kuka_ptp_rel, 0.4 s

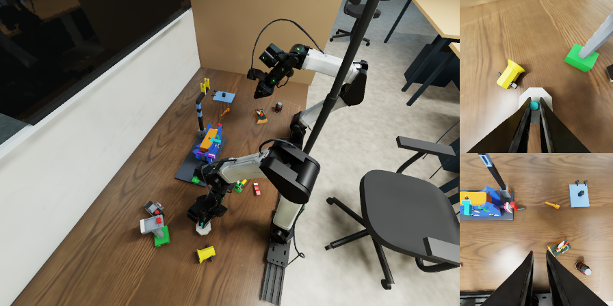R joints -7 56 61 -64 -1 -8, 236 -273 226, 51 -5 -86, 0 -100 6, 20. L joints -13 93 47 -40 -44 -82, 280 310 64, 20 68 -71, 95 -31 -4, 12. Camera 117 508 782, 19 -59 -79, -95 -31 0

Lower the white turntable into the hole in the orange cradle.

R: GRIP(20.3)
L: PTP_REL {A1 0.09, A2 0.02, A3 -0.05, A4 0.05, A5 0.22, A6 0.10}
L: GRIP(0.0)
